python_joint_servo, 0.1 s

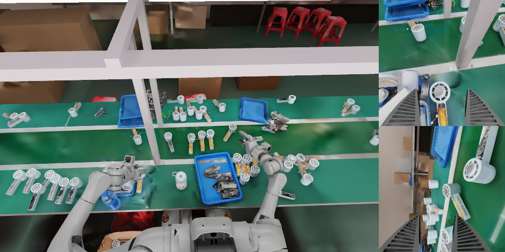R joints -65 -8 28 -106 117 -40 -54, 663 -301 153, 88 29 -38, -36 -12 -93, 64. L joints 119 75 -58 -127 -118 64 38, 437 371 140, 55 -7 -83, -14 -99 -1, 92. Camera -121 78 1242, 63 -2 -78, -2 -100 1
right.servo_j([-1.139, -0.140, 0.488, -1.856, 2.040, -0.692, -0.945])
right.gripper.move(0.064)
left.servo_j([2.084, 1.313, -1.014, -2.216, -2.058, 1.114, 0.663])
left.gripper.move(0.092)

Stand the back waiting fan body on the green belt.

right.gripper.move(0.065)
left.servo_j([2.083, 1.329, -1.013, -2.202, -2.071, 1.111, 0.677])
left.gripper.move(0.093)
